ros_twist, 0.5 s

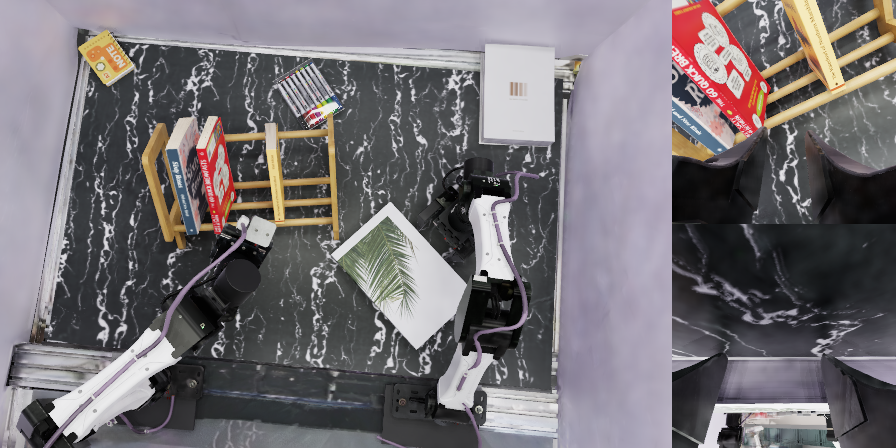R 346 -274 12, -19 15 -97, -67 -74 2, 81. L 308 118 197, 82 -9 -57, -28 -92 -27, 34. Camera 212 -69 1231, 13 1 -99, 8 -100 0

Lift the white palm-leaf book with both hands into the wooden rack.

right_twist: {linear: {x: -0.001, y: 0.000, z: 0.000}, angular: {x: 0.02, y: 0.00, z: -0.01}}
right_gripper: {position: 0.081}
left_twist: {linear: {x: -0.111, y: -0.179, z: -0.107}, angular: {x: 0.78, y: -0.23, z: -1.15}}
left_gripper: {position: 0.023}
